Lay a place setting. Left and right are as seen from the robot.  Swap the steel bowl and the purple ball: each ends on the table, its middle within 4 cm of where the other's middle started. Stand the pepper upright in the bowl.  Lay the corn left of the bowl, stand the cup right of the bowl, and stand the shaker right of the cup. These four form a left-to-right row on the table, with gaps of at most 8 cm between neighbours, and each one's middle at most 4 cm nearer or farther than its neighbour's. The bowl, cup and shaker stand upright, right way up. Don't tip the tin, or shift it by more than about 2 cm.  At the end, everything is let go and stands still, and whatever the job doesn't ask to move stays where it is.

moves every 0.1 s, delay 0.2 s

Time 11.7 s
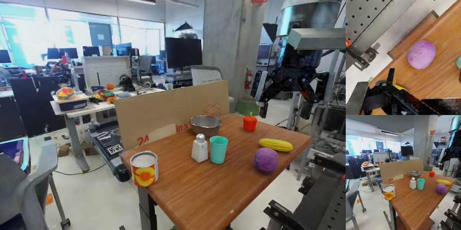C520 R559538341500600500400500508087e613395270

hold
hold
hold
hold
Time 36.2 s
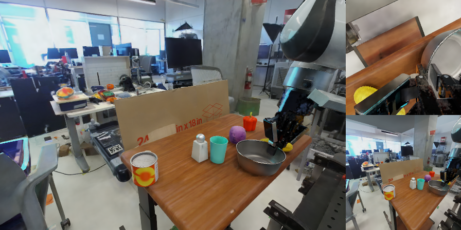C520 R565566352475597493407474475024e611408303

hold
R501499499
R501499499
R501499499
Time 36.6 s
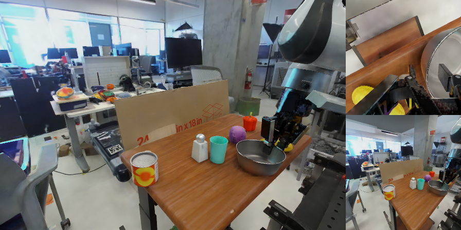C520 R565566351475597493407474475038e611409303

R501499499
R501499499
R501499499
R501499499
R501499499
R501499499
R501499499
R501499499
R501499499
R501499499
R501499499
R501499499
R501499499
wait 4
R499490501
R499480502
R495466511501497496525
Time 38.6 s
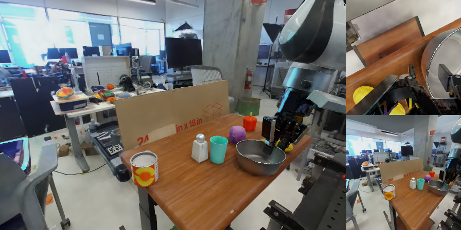C520 R565566352475597494407474474038e611408302

R490455517501495492525
R485458527500495490540
R480464533500496490537
R479474538500496491528
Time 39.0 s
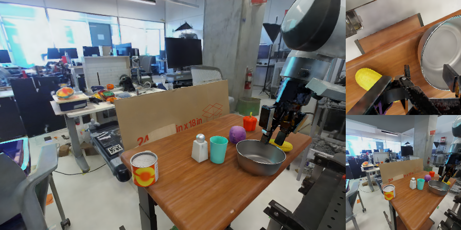C520 R563556357479598496407479469059e610405296

R486487532499498492519
R489496532499498492510
R490503531499498491500
R490507530499498491500
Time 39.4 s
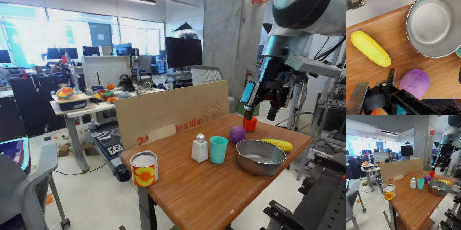C520 R557547366485599498408485464088e608403293

R490509528499498491500
R492510524498499492500
R495510521498499492500
R497510519499500492500
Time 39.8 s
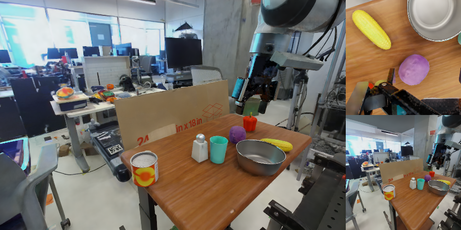C520 R554546372489599499409490460088e606405296

R498509517499500492500
R499509516500499492500
R499509515500499492500
R500509515500499491500
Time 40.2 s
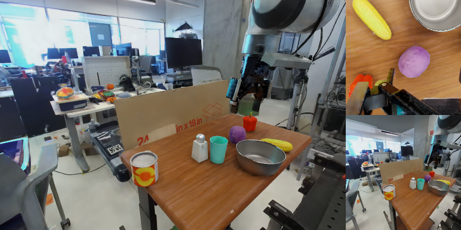C520 R552546376493600500410493458088e604407298

R501509513499500492500
R502509511499501493500
R504509509499502494500
R505509508499502494500
